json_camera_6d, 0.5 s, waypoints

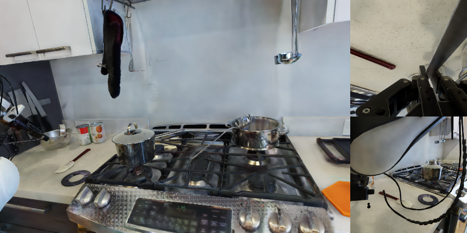R -675 113 1078, 57 59 57, -59 -18 78, 12. Camera 438, -10 -96 -26
{"arm": {"position": [-0.675, 0.113, 1.078], "rotation": [-0.570, 0.784, -0.246, -0.592, -0.184, 0.785], "gripper": 0.012}}

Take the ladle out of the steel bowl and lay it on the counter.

{"arm": {"position": [-0.631, 0.197, 1.021], "rotation": [-0.571, 0.818, -0.074, -0.449, -0.235, 0.862], "gripper": 0.000}}
